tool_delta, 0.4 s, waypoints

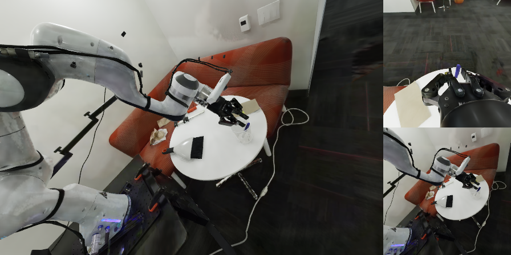R 12 441 395, 59 70 -41, -59 1 -81, 36. Camera 574, -35 64 68, 88 48 0

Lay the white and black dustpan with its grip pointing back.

R469546414506480491532
